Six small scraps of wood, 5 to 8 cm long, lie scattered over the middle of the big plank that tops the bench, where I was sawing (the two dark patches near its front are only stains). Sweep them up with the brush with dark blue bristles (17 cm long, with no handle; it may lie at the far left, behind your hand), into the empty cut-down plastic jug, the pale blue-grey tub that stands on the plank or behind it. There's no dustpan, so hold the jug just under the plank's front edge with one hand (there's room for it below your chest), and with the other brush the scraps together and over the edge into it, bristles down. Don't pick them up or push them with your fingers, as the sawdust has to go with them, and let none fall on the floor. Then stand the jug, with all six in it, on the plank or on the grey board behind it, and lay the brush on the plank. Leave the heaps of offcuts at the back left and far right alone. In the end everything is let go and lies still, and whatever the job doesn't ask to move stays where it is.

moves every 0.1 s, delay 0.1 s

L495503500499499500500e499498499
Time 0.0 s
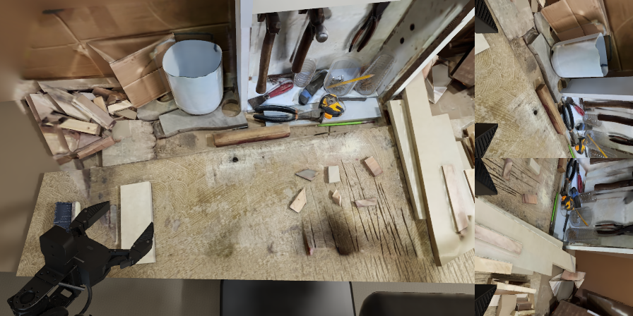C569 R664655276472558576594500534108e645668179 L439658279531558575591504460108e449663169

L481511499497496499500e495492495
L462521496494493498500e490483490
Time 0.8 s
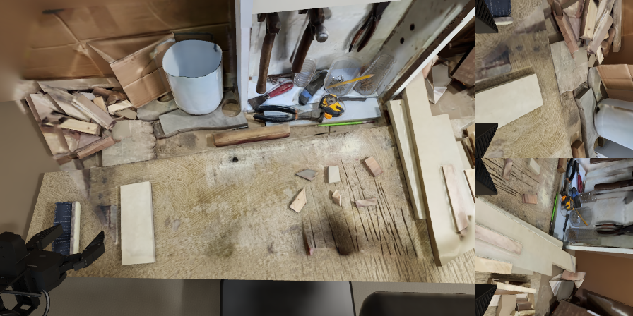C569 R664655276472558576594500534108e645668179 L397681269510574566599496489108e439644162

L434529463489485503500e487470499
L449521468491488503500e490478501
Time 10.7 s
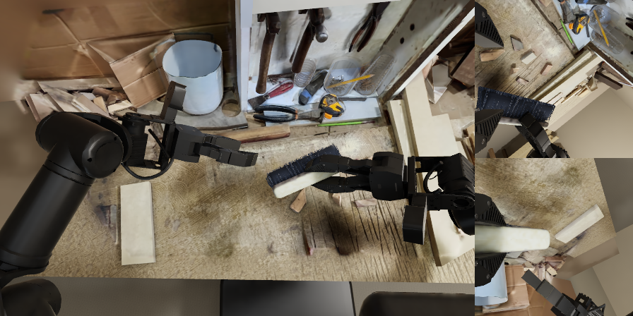C569 R539648297417551524466421550035e663648240 L503644310584553512548436440079e418609231

R550546504498527510490 L454510553503469516490
R549545503496527510490 L454507553502471516488
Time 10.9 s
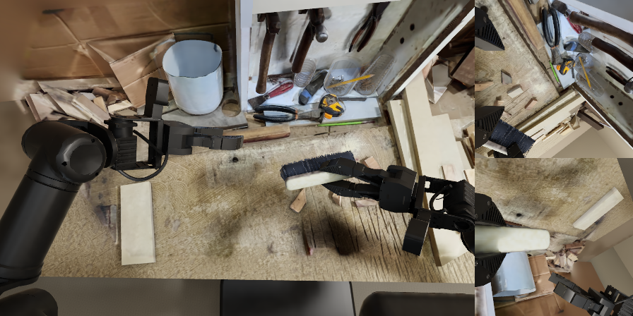C569 R548654300419543541484418554035e672643225 L493647321572561532568445452072e418609228

R547544501493526510490 L453507554500471516491
R547541502491527512490 L454507553498473516489
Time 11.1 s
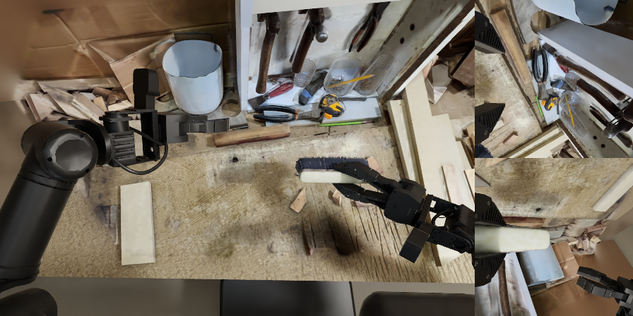C569 R559662302426537556503418557035e678634215 L483648332555569547583455468066e418609229

R549540503490529514490e499504460 L454508553496474517492
R555541504486532517490e487531442 L454507553495475517491
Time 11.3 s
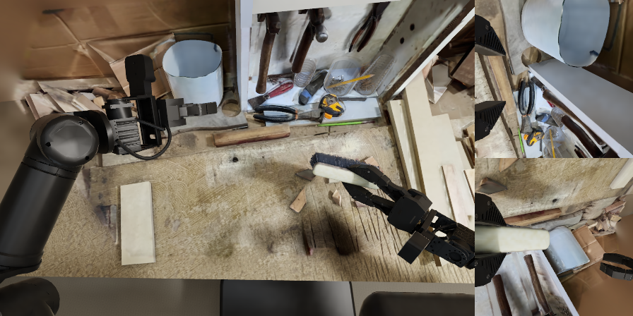C569 R569668304435533569523422558035e680631208 L474650343536576555593465487060e420606233

R561538508484537521490 L454507553495475516494
R563533511482538522490 L456506549495477515493
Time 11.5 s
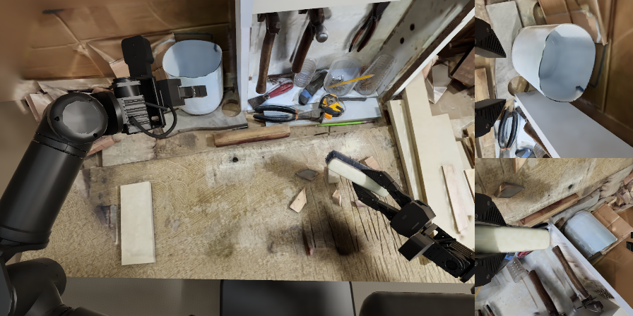C569 R580676305449533580547432557035e676637197 L464651355516581557597477505055e423603241

R559528511481537523490 L459507543494480513495
R559519513481536524490 L467506535494484510494
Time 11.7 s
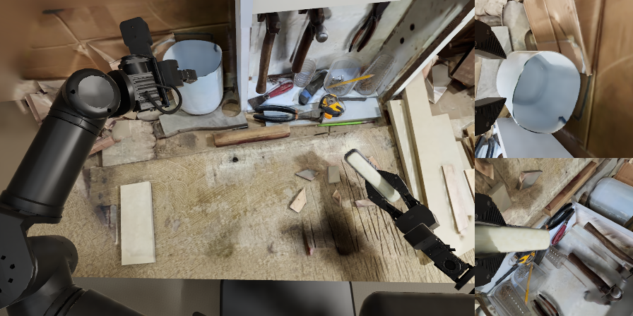C569 R594684307467538586571450550035e670646186 L456652364499584555597487521052e429600250

R557515514481535525490e436562482 L472505528495487509500
R554507517484532523490e432563505 L480504518497492506500
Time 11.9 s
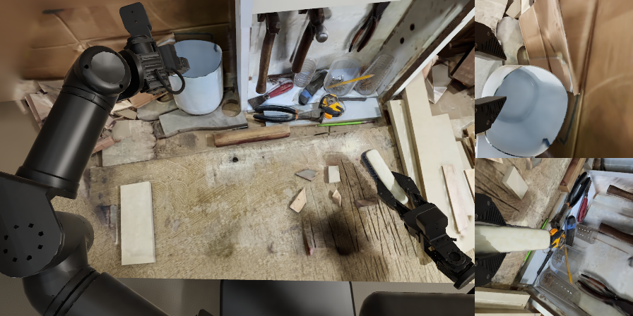C569 R605691308482549585589471535035e659657181 L450652371487585551595495532049e435597257

R548503517486529522490 L486504510498495504500
R526495513495514511490 L491504504499497502500
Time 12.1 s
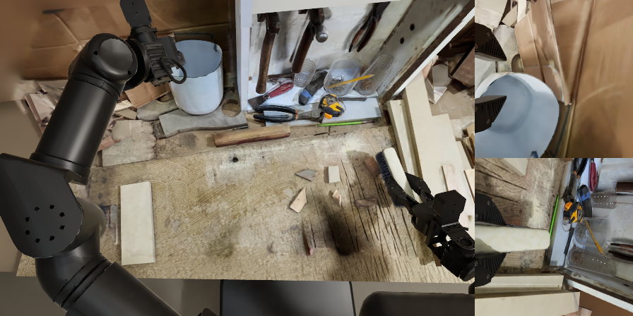C569 R616694310492558581598489518035e646669182 L447652375482585549593499536047e439596261

R502488509505501501490 L498503501
R482493499508490492490 L498502500
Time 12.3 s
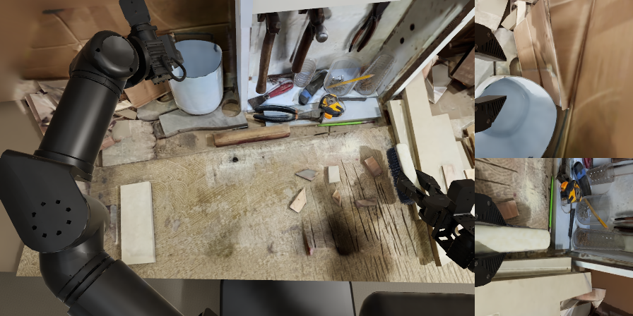C569 R620692313495558581599494510035e641674185 L446653375480585548593500538047e440596262

R470496493509485488490 L499501500
R483504493502493496490 L499502500
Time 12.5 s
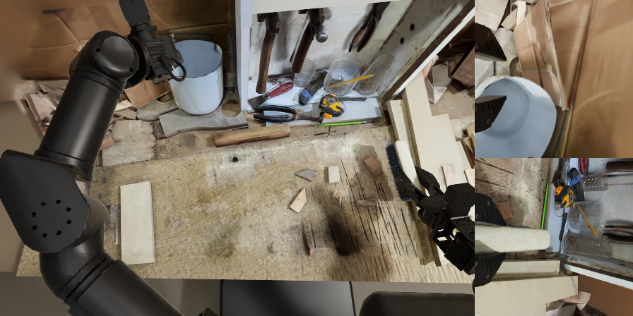C569 R617690313494553585598486516035e645670182 L446653375480585548593500538047e440596262

R501511496494503505490 L499502500
R520511505492511510490
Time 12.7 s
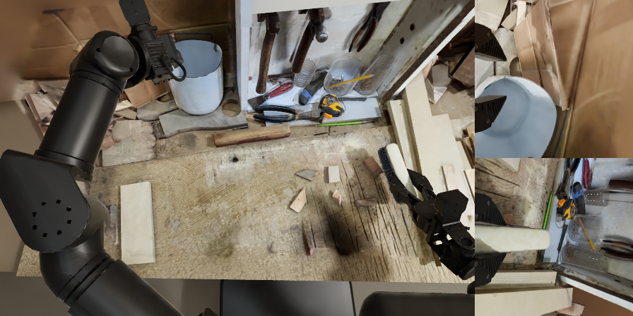C569 R614692311491554584597485520035e647668181 L446653375480585548593500538047e440596262

R526511509492514512490e472524520
R520516508495511508490e483513511
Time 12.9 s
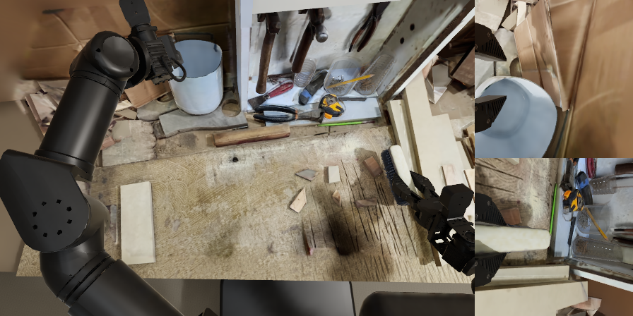C569 R618695311494559580599494512035e643672183 L446653375480585548592500538047e440596262

R511517507499506504490
R501516501499502502490
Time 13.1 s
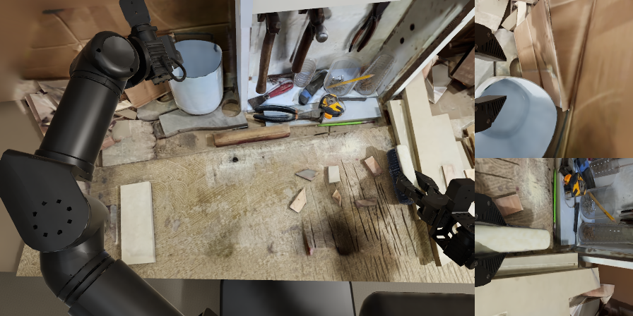C569 R623698313497561579600498505035e640674185 L446653375480585548592500538047e440596262

R497511498
R497504500
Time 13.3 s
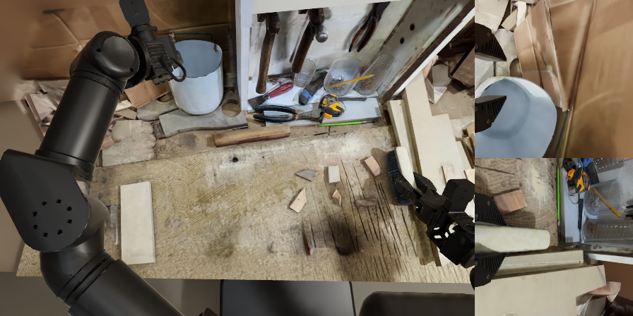C569 R623701313497562579600499504035e639674185 L446653375480585548592500538047e440596262

R498502500
R498500501
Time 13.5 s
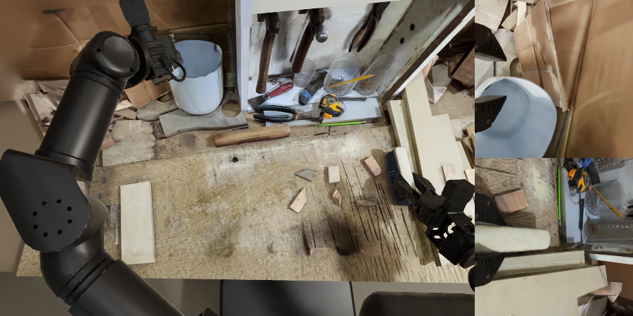C569 R623702313497562579600499504035e639674184 L446653375480585548592500538047e440596262

R498499501
R498499501
R498500501
hold
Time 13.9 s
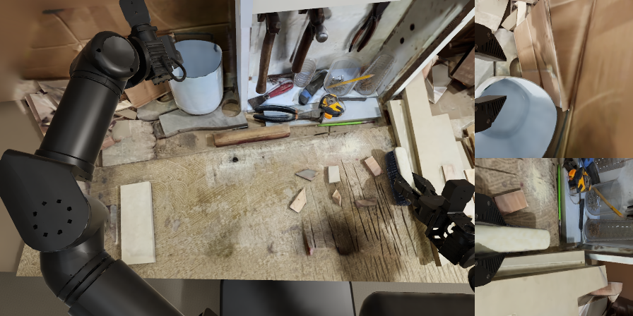C569 R623702313497562579600499504035e639674184 L446653375480585548592500538047e440596262

hold
hold
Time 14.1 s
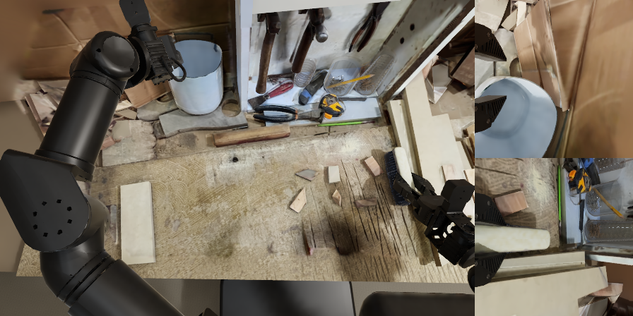C569 R623702313497562579600500504035e639674184 L446653375480585548592500538047e441596262

hold
R500501500 L498507504500500500495
R500503500 L496514508500499500495
R500505499 L494527513499499500489
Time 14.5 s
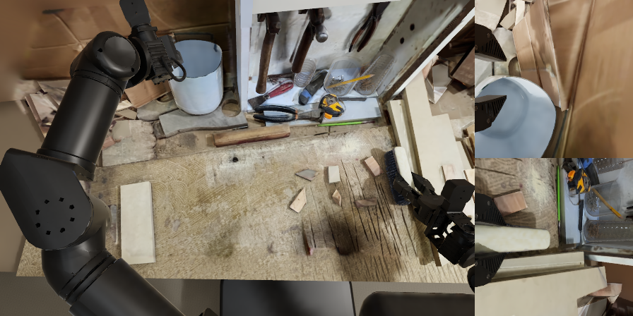C569 R623702313497561579600500504035e639674184 L445655377480585548592500538045e441597263

R500506499 L492534517499499500491
R500506499 L490536516499498500490
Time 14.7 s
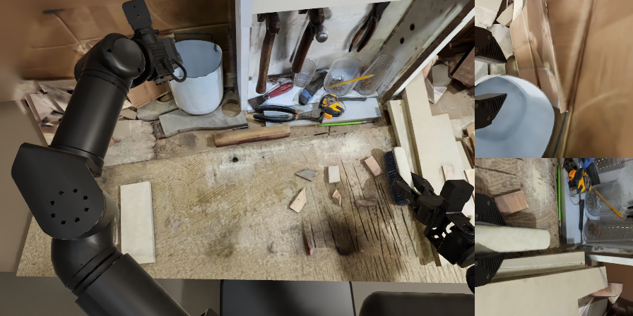C569 R623703313497561579600500504035e639674184 L445660380480585548592500538040e444599266

R500506499 L490532515499498500494
R500505499 L493523511500499500465
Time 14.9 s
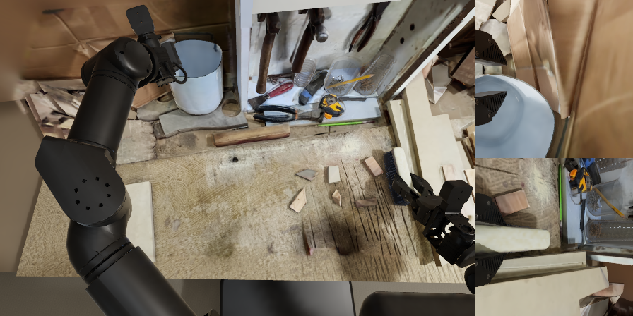C569 R623704313497561579600500504035e640673183 L443667384480585548592500539034e448602270

R500504499 L494516506500500501467
R500503499 L496507502500500500477
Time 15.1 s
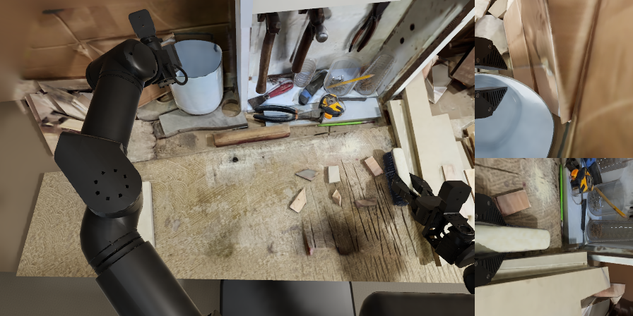C569 R623704313497561579600500504035e640673183 L442671386480585548592500539017e451604272

R500502499 L498503500499500500490
L498504498499500500490
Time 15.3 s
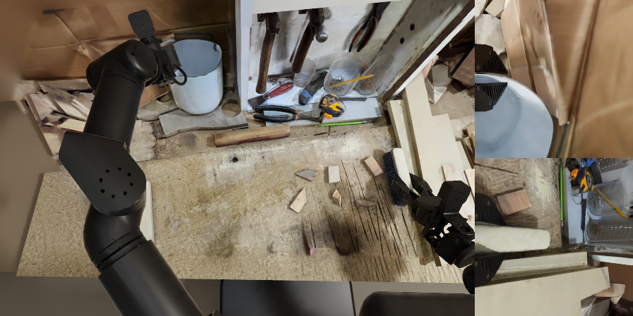C569 R623705313497561579600500504035e640673183 L442672387480585548592499539011e452604273

L499504498499500501490
L499504498
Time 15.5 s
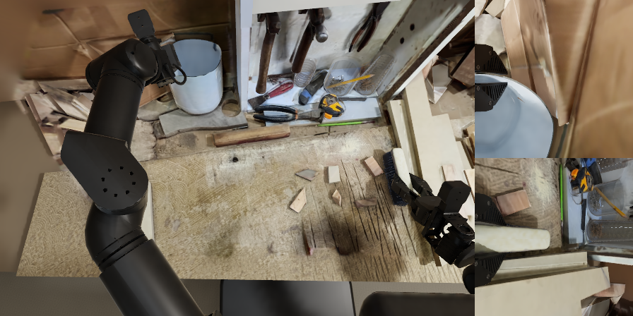C569 R623705313497561579600500504035e640673183 L442672387480585548592499539011e452604273

L499503498
L499503498
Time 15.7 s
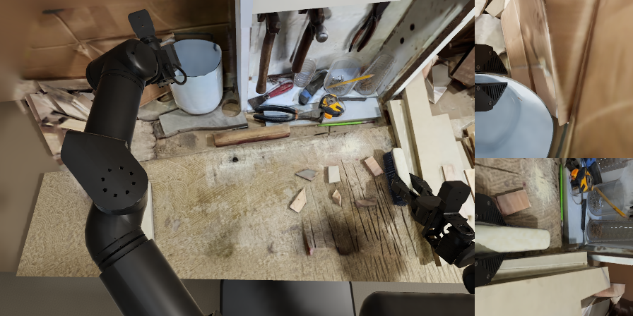C569 R623705313497561579600500504035e640673183 L442672387480585548592500539011e453604273

L498504498
R493501497 L498495498
R487501495 L498487498
R471500490 L501475492500502499490
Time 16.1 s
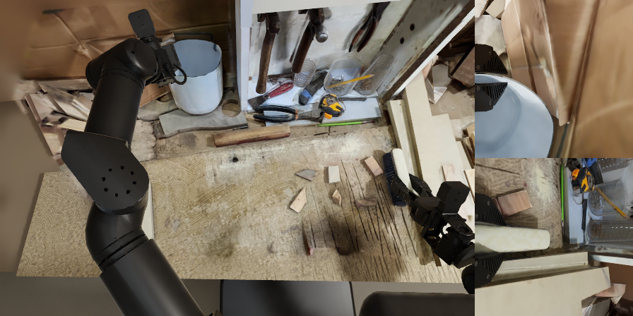C569 R622705313497561579600499504035e639673183 L441671386479586547592501539011e452603273

R460500486500501501490 L505465489501504498490
R451501484 L513467469501513496490
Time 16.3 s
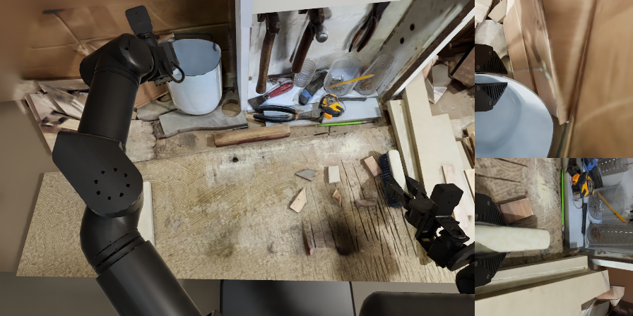C569 R617704311499561579600498503035e637674182 L441667384480586547593501537011e450601271

R450502484 L521472451501522494490
R450502486499500502490 L524481437500528493490
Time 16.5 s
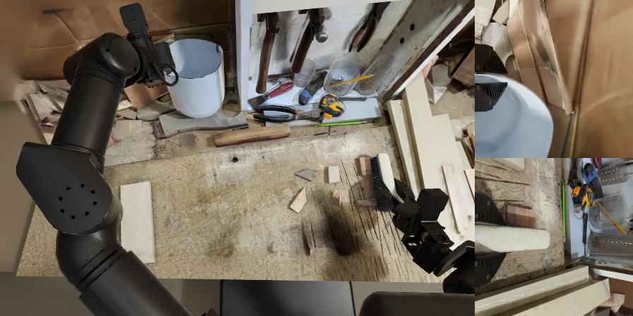C569 R608704308499561579600499502035e632675180 L443661376488587549596498527011e442598264

R449502487 L529484434501531492490
R447502488e489506507 L529488433501532492490
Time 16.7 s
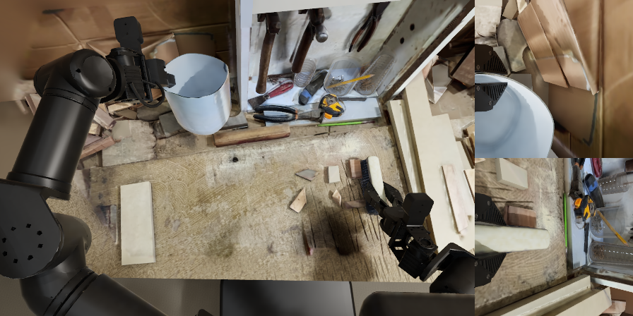C569 R599704306500561579600499501035e629677180 L448659363503587549600493506011e431598253

R448501489e492506510 L527489434501532492490
R448501491 L526490440501530492490
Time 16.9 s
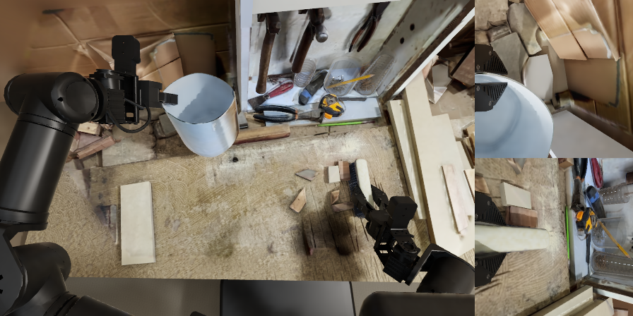C569 R590704304500561579600499500035e626678182 L453658348519587546598487483011e425600243

R448501492499497501490 L523491444501527493490
R447501492499497501490 L522492447501527494490
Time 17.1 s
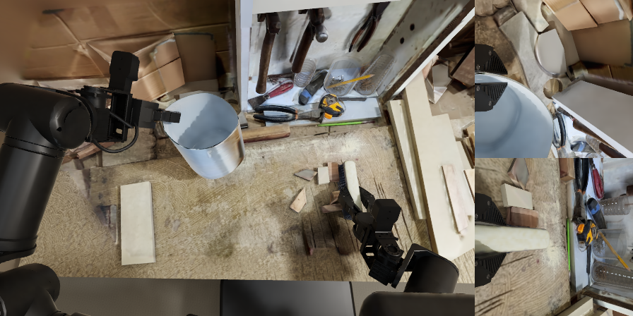C569 R580704302500561579600499501035e623679184 L457657336533585541591482463011e421603235

R448501494 L522493447500527494490
R447501495500497501490e484507519 L523495442500528493490
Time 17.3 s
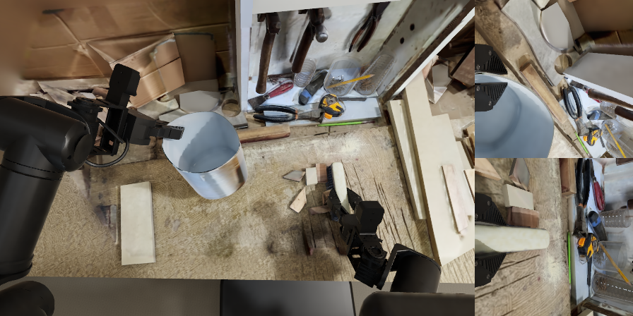C569 R571704301499561579600499502035e618681186 L461656325544583533581478446011e418606228

R448501496500496501490e486507522 L524498437500530493490
R453501498500496501490 L524501433500531494490
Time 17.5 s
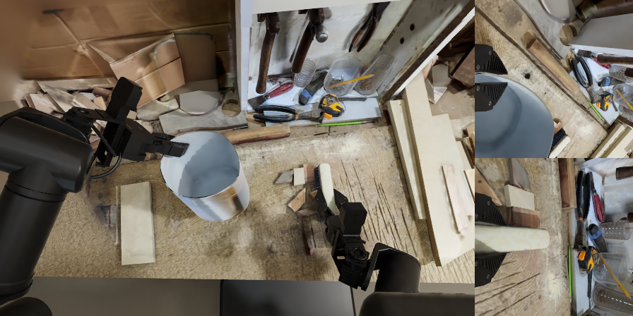C569 R561704300498561579600499503035e614682189 L465655313554581522567474430011e416610222

R455501498499496501490 L525503430500531494490
R459502499499497501490 L524508429499529495490
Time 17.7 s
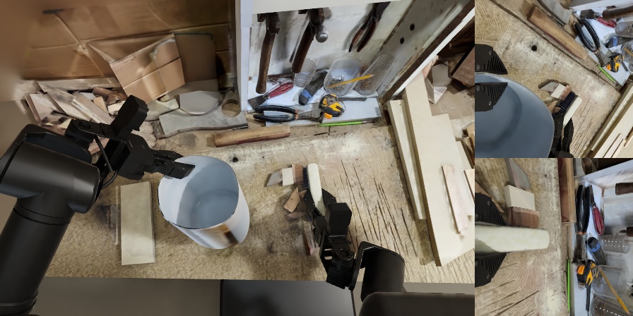C569 R553704300496561579600499505035e610683193 L470655299561579509548472417011e415615216

R462502499499497500490e489503522 L523511429498527496490
R473502499e498503523 L522515431498524498490
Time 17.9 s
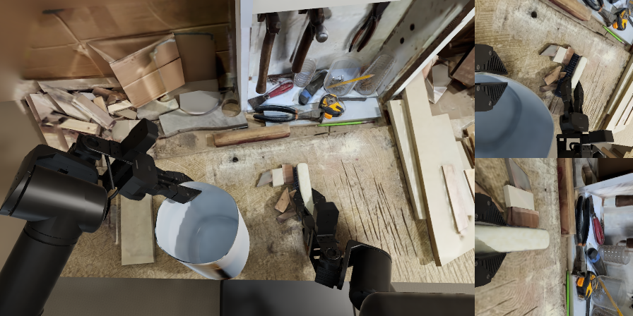C569 R546704300495561579600500506035e606684196 L474657284564577495529470409011e415620209

R481501500500497500490 L521519433499521499490
R492494499 L519525436499517501490
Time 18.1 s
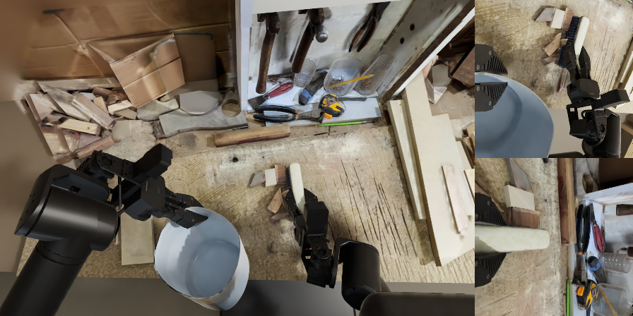C569 R541704300494562579600500508035e606685200 L478661270563576483513469406011e416623203

R497486499 L518529438498514502490
R498477504500496501490e504501520 L517536443498510505490
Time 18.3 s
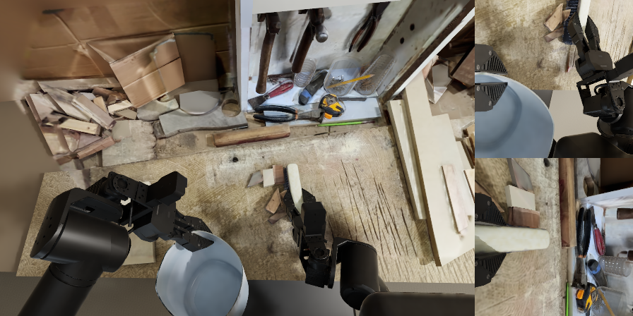C569 R540704300494562578600499509035e605685201 L481666258560577476503469405011e417626195

R499470509501494501490e506501528 L515542446498506507490e509493462
R496474525503481500490 L514548452499501508490e509485464
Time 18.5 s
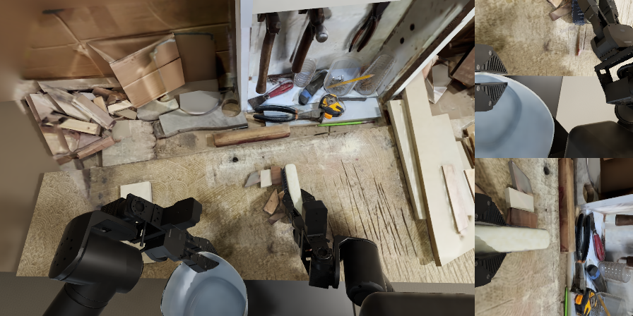C569 R539700299490563577599500513035e606685205 L484675247554579473499468405011e419627188

R489483533502470501490 L511553456499498511490
R496488542503467499490 L512556458500496510490
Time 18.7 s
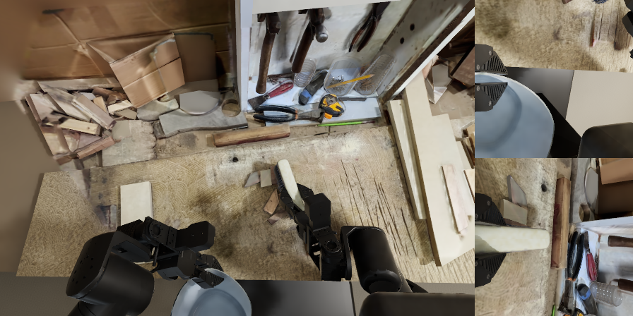C569 R535697302474563573595502532035e610684213 L486686239548584474502469405011e421624181

R494491542503465499490e563469577 L514557459500494508490
R496494540503468499490e560460570 L516555464501492507490
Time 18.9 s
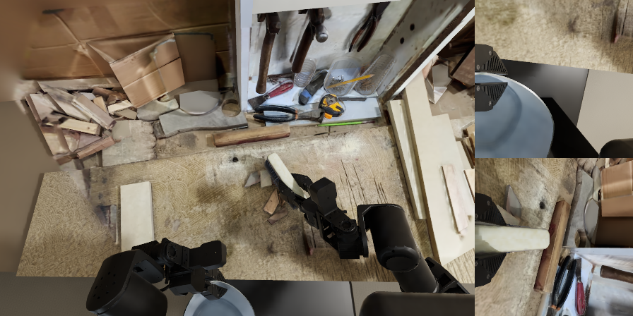C569 R531696309455563563583503556035e621681227 L488698232542588478508472404011e422621176

R498494538503472498490 L517554467502491506490
R494496531503473499490 L518553472505490504490
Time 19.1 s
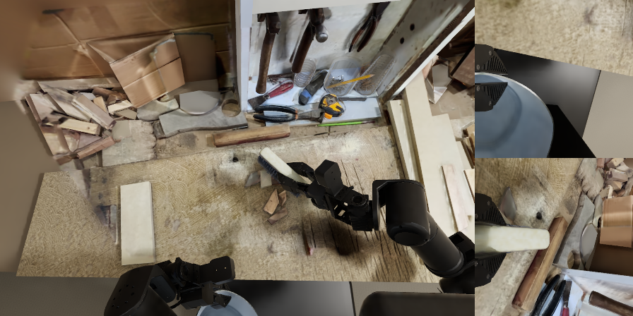C569 R530695315441562551567503574035e632673240 L490710227538591484516476404011e423619174

R494496531503474499490 L519553475506489502490
R494499529502474498490 L520553481508486500490
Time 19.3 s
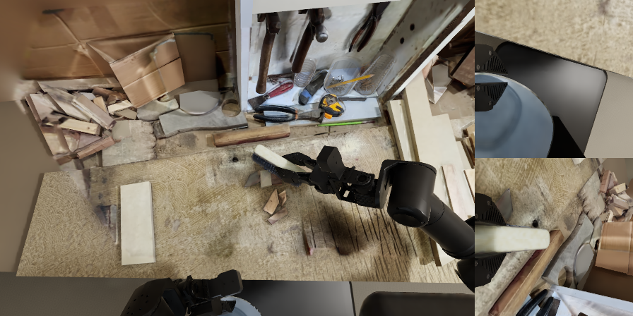C569 R528695320431561538550502587035e638664249 L493721224536593492524483405011e424619174

R492498530502474499490 L520554487510484499490
R492498529502475499490 L521552494512477498490e515525481
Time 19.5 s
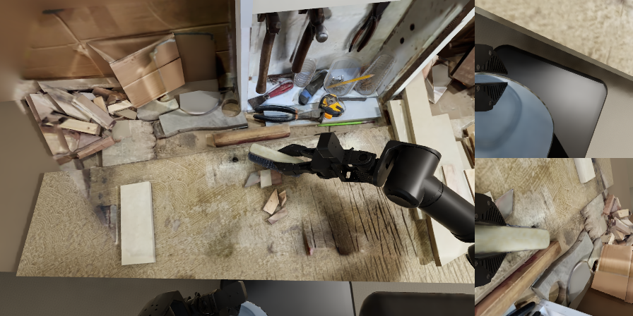C569 R526695325425561524532502595035e640657257 L497732222536593504535491407011e425622172

R492499527502477499490 L522551498513472496490e529531467
R492497522502482500490e474487522 L521534503511464493490
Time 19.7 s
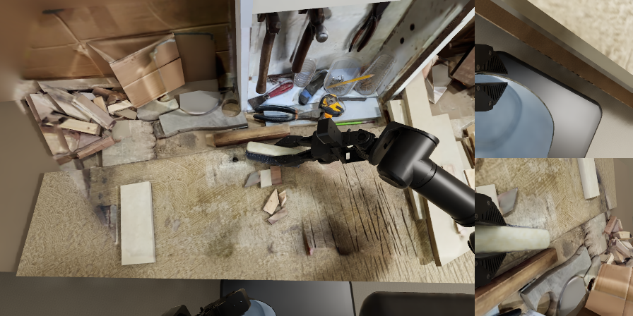C569 R524695330422562510513501599035e637651263 L500743222535592521551500414011e429627167

R494498517501487500490e475492516 L516520509509458491490
R494497511500492500490 L511501514505458489490
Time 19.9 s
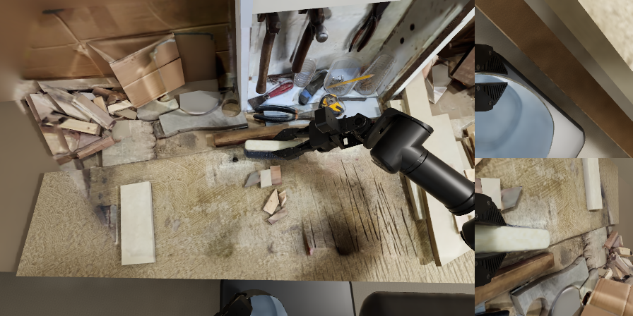C569 R524696333421562500501501600035e632649267 L504749223532587537573503431011e439632157

R495497510501494500490 L505491515502460489490
R496497505501497501490 L502486516502468491490
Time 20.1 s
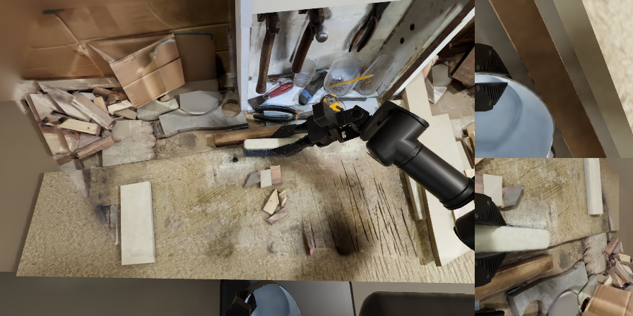C569 R523696335422562496496501600035e629648269 L506749226526584548590498456011e450633147

R497497502 L502488512502475492490
R497497500 L501491509501483495490
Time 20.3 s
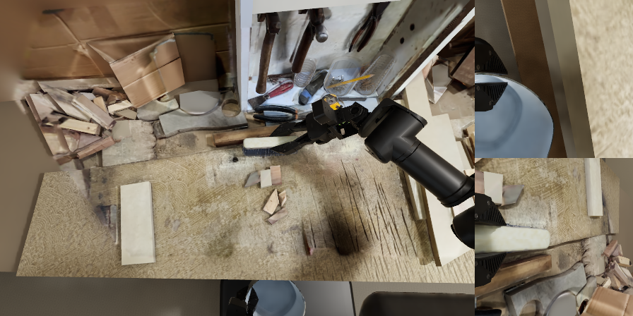C569 R523696336422562495494501600035e627647270 L506746229520582554597492477011e459632142

R498497500 L501494505500489497490
R498498501 L501496504501495499490
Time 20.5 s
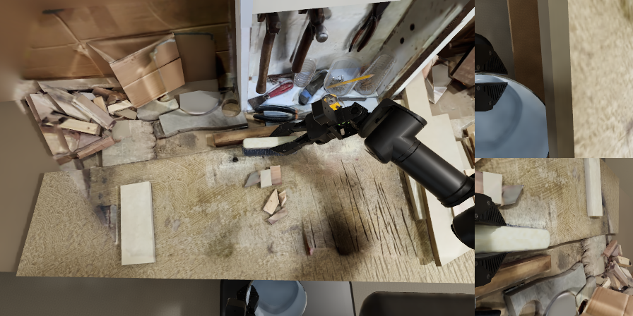C569 R522695336421562495494501600035e627647270 L506745230516581556599489487011e463632140

R498497501 L501497503e498500501
R498498501 L500499502e496501502
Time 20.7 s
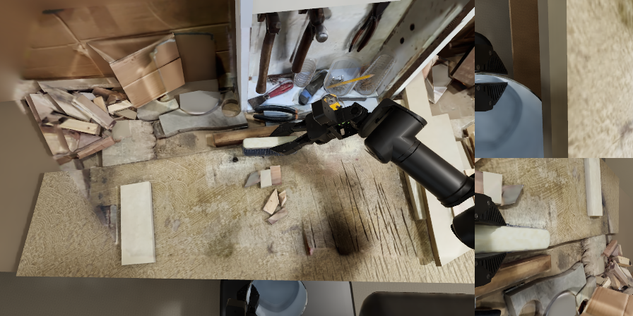C569 R522696336421562495494501600035e627647270 L507744230515581557599489489011e464632140

R498497500 L500499502
R499498500 L500499503
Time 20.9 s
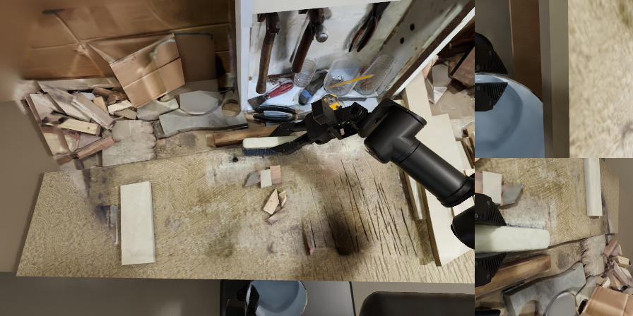C569 R522695336421562495494500600035e627647270 L507744230515581557599489489011e464632140

L500499502
L500499502
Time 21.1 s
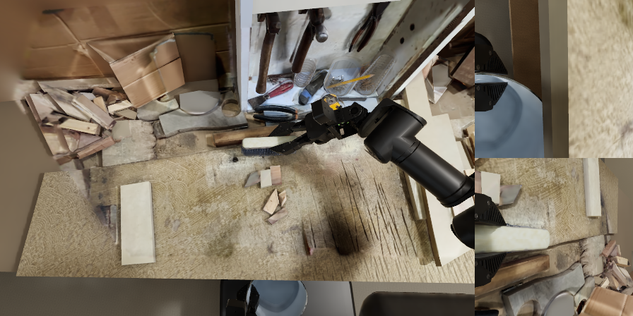C569 R522695336421561495494500600035e627647270 L507744230515581557599489489011e464632140

hold
hold
